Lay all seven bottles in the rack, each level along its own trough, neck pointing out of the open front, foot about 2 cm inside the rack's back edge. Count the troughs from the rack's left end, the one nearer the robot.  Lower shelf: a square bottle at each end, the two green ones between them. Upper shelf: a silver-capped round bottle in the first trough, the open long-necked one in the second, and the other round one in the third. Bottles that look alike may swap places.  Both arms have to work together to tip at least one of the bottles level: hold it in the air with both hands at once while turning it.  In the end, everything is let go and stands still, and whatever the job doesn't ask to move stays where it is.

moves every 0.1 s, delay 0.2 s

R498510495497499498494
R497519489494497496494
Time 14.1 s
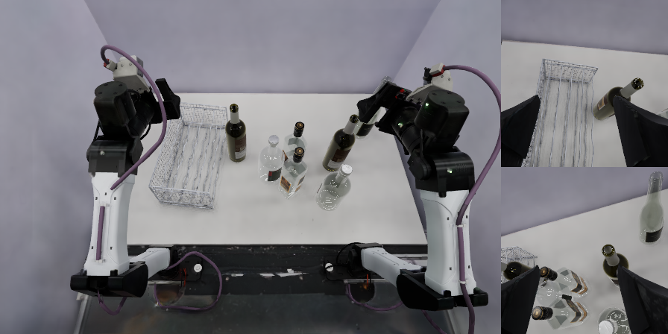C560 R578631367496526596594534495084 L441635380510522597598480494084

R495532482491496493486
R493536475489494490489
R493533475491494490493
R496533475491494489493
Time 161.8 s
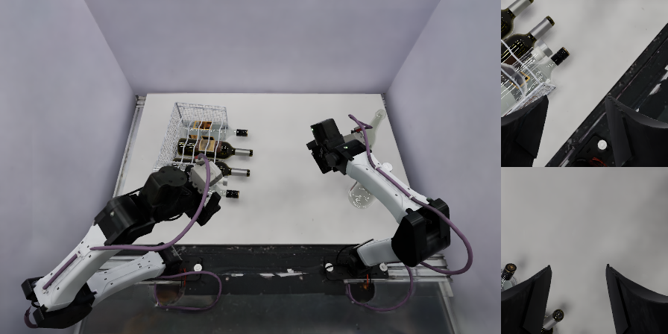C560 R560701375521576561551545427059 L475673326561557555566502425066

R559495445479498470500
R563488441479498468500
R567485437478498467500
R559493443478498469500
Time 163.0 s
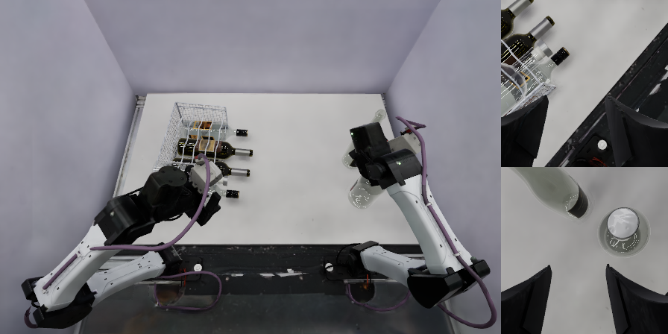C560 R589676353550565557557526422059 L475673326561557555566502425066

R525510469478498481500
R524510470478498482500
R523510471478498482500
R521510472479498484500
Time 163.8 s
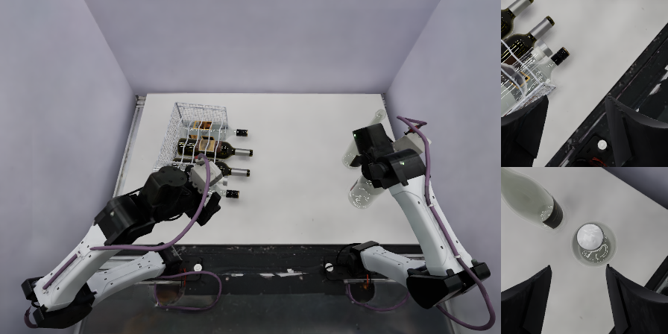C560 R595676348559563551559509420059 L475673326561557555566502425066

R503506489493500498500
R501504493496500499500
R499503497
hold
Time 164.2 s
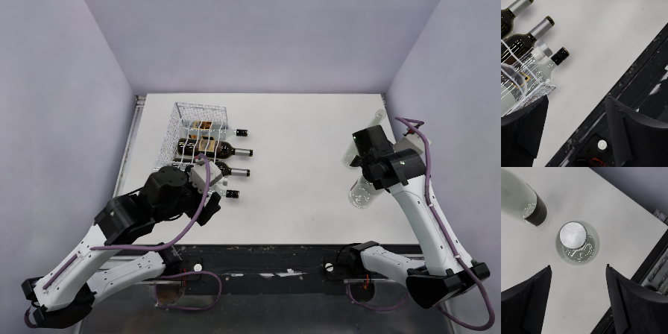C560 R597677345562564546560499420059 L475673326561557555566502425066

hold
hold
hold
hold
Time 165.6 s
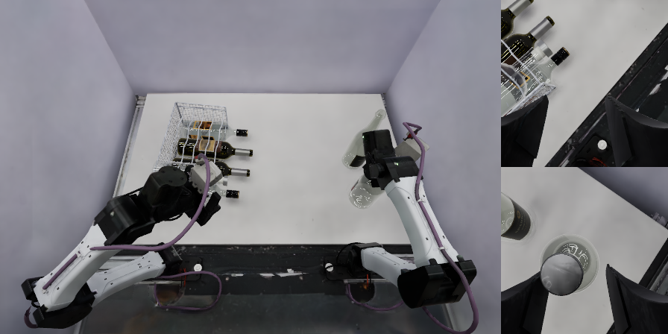C560 R606691350565564541556495417059 L475673326561557555566502425066

R501510516502495502500
R500510515502494502494
R500509514502495502494
R501509513502495503495
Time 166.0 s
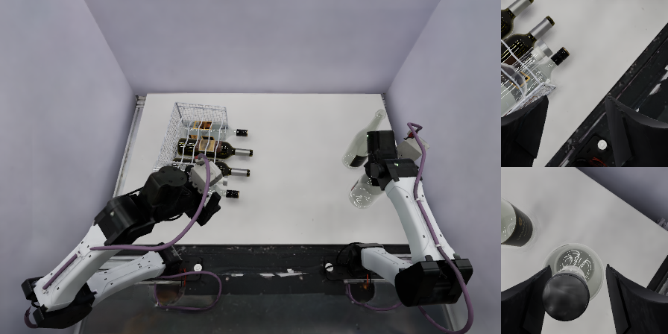C560 R608693353565564542557496418059 L475673326561557555566502425066

R501508513502495503500
R501509513501495503500
R499508512501495502500
R497506511501495502500
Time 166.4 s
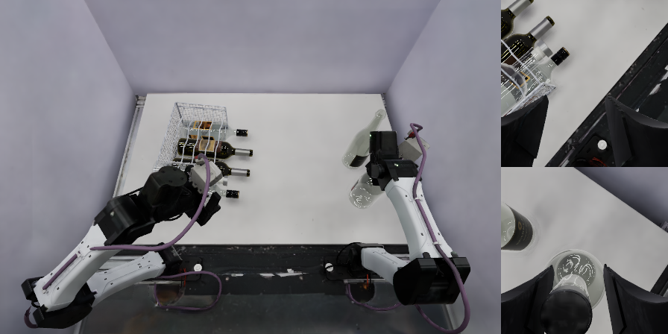C560 R610695354564564542557497418054 L475673326561557555566502425066

R496504509501496502500
R496503508502496503500
R496503507502496503500
R496503507502496503500
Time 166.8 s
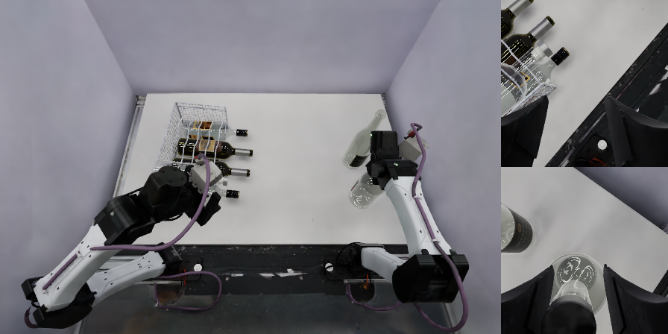C560 R611696355564564543558496418054 L475673326561557555566502425066

R496502506501497502500
R497501504
R498500502
hold
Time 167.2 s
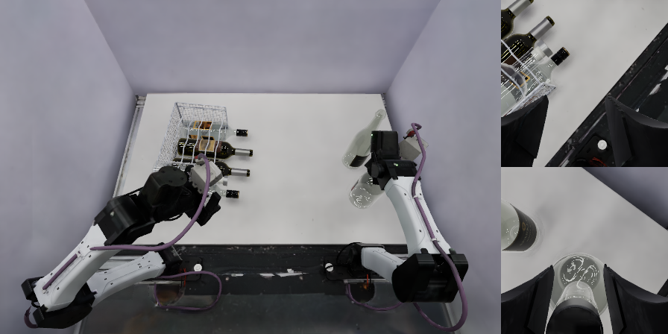C560 R610697356562565545560498420054 L475673326561557555566502425066

hold
hold
hold
R500500499500500500460
R501500499500500500460
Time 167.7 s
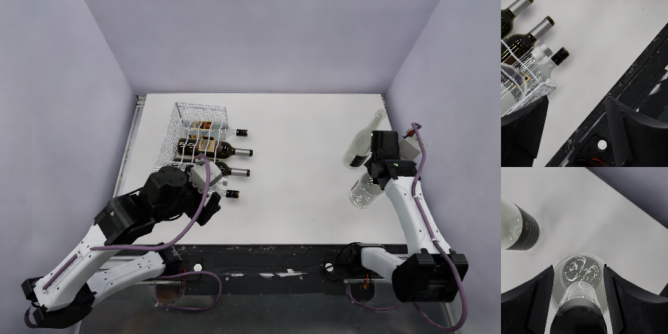C560 R610697357561565546560499420054 L475673326561557555566502425066

R501500500500500500460
R500500499500500500470
R500500499500500500470
R500500499500500500470
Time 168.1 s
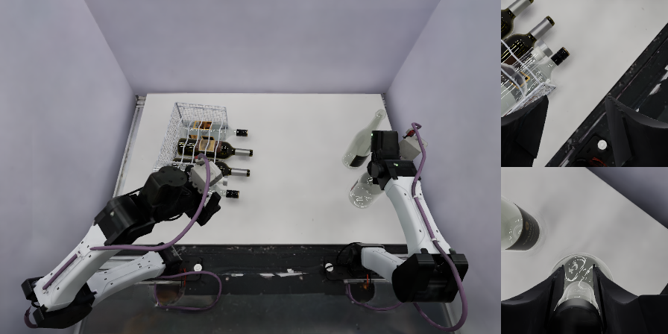C560 R610697357561565546560499420030 L475673326561557555566502425066

R502492504504501499490
R504484507507502498490
R500474509509502500490
R497464511510502502490
R483455518513500508490
R470446525517498514490
R461444532522497517490
R455447535524497519490
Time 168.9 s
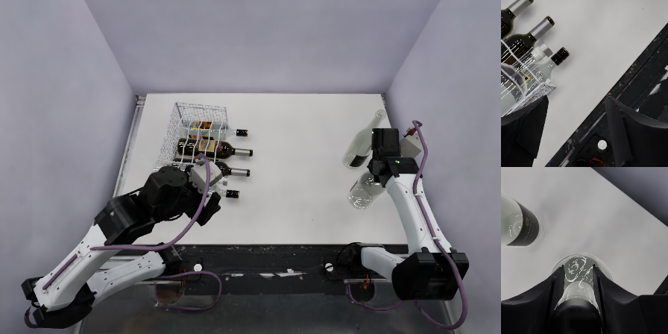C560 R608695357559568545561499421030 L475673326561557555566502425066

R460455531522499518490
R460460531520499519490
R459462532521500520490
R459461533522500520490
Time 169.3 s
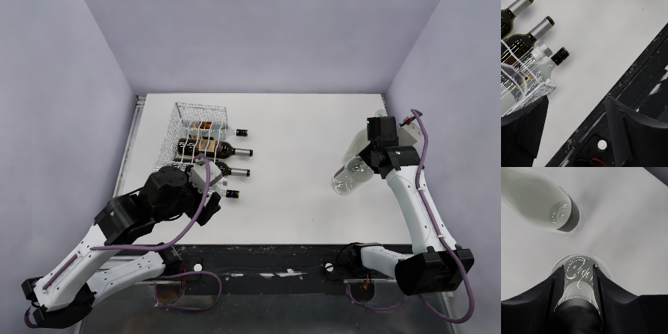C560 R596687364546570554564516425030 L475673326561557555566502425066

R455459537524500522490
R453456541525500523490
R454453544526500523490
R464452540526501520490
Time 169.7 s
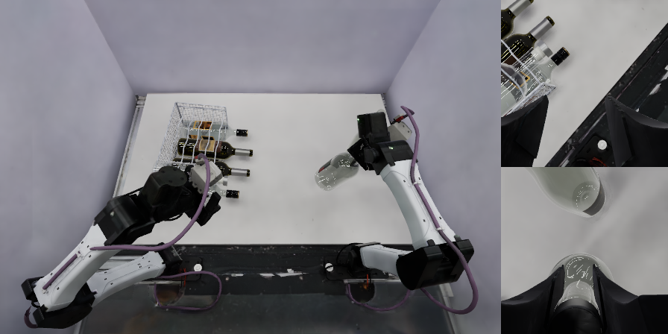C560 R586688367535574557564526427030 L475673326561557555566502425066

R461449541527501522490
R456447541527501524490
R461448538525501521490
R457447540525500523490
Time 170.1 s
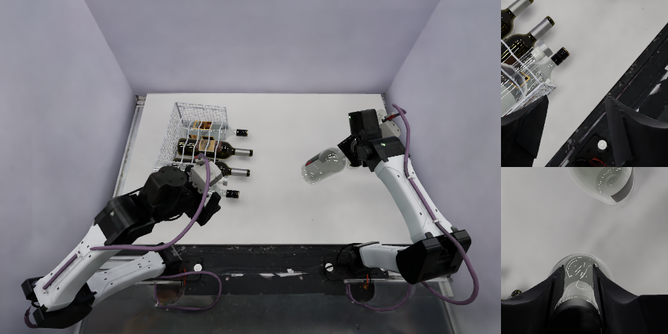C560 R578688372526575561561536430030 L475673326561557555566502425066

R467446535524501520490
R461442537525501523490
R466442534525501521490
R470442533524501520490
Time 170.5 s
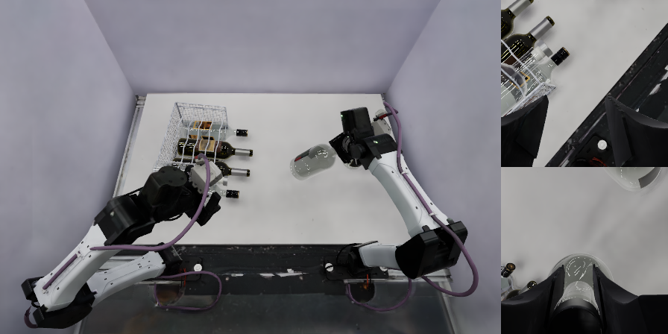C560 R571689375519575563559542431030 L475673326561557555566502425066

R462439535525500523490
R467440533524501521490
R469440532524501520490
R463438534525501523490
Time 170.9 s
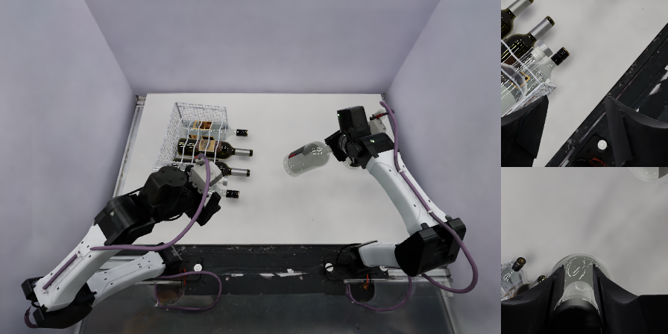C560 R567688377514575565557547433030 L475673326561557555566502425066

R468437532524501521490
R471438532524501520490
R475438530523502519490
R465433533524501523490
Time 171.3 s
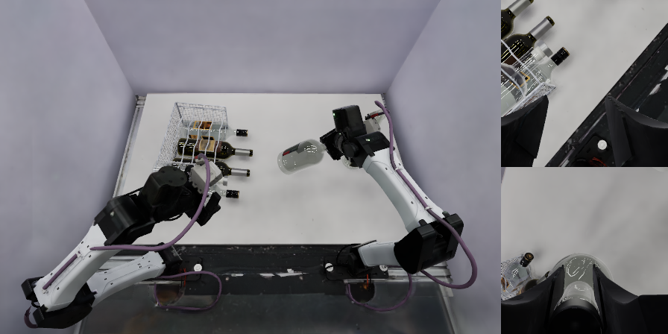C560 R562688378510575566555551434030 L475673326561557555566502425066

R466434532524501522490
R467434531524501522490
R473435529524501520490
R478436527523502519490
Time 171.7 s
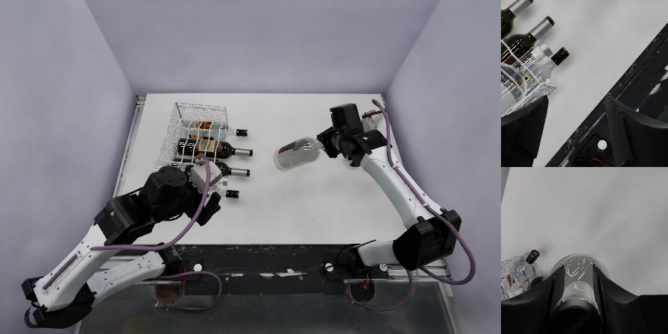C560 R560688380507574566554553435030 L475673326561557555566502425066

R465432531524501523490
R466432531524501523490
R468435530524501522490
R464438531523500524490
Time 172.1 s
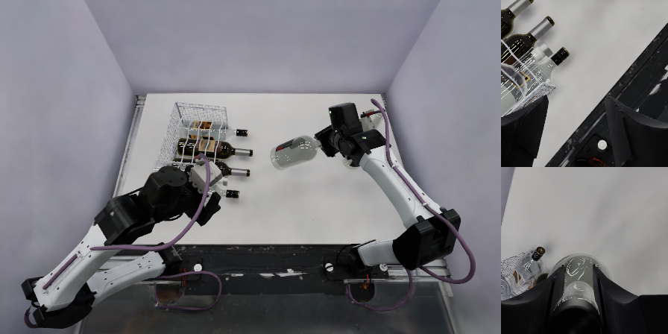C560 R557686381504573568552556436030 L475673326561557555566502425066

R457439532522499526490
R460441530520499524490
R465440528520500522490
R460434529522499526490
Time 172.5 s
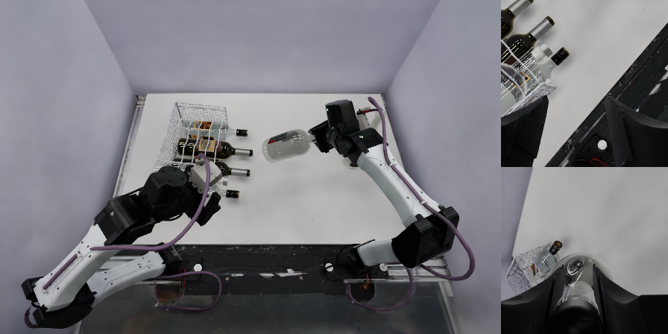C560 R551684384498570571548563439030 L475673326561557555566502425066

R467433527522500524490
R470434527522501523490
R475436524521501521490
R468433526521500523490
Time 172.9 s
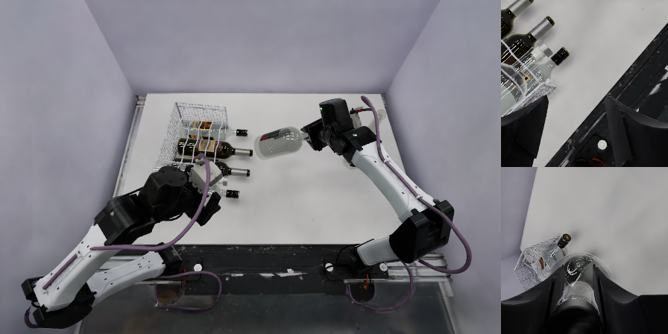C560 R546683386493569572545566440030 L475673326561557555566502425066

R469434526521500523490
R470434525521500522490
R474434523521500521490
R479434521520501520490
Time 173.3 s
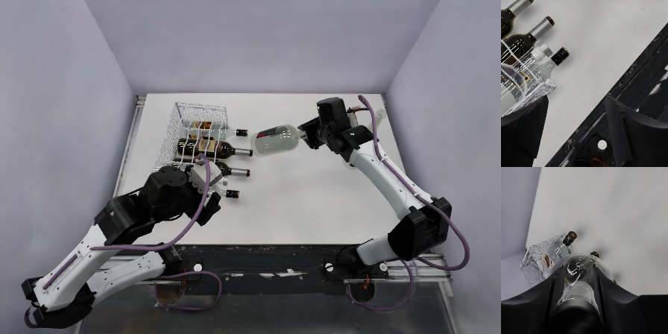C560 R543683387490568572543568441030 L475673326561557555566502425066

R466430525522499525490
R467430525521499524490
R469433524521499523490
R462435525520498525490
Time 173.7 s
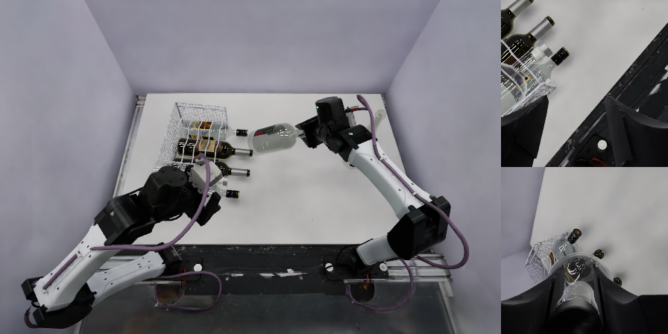C560 R541681388488567574540571442030 L475673326561557555566502425066

R458438526520498527490
R462441524518499525490
R454436525520497528490
R464435522519498525490
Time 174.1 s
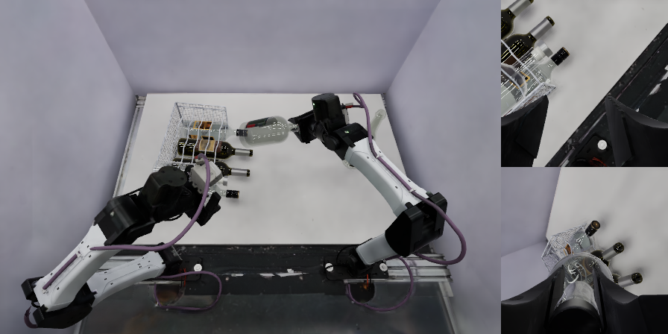C560 R534678391481562576535577446030 L475673326561557555566502425066

R472433521520499523490
R479433518519500521490
R470430520520499525490
R471432520519500524490
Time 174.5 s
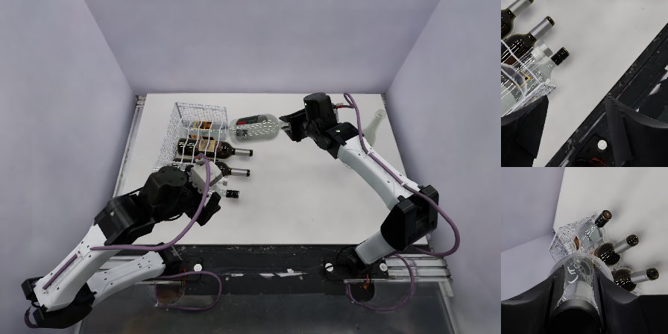C560 R528678393475560576531579447030 L475673326561557555566502425066

R472433519519499523490
R467430519519498526490
R472430517519499524490
R475430517519499523490
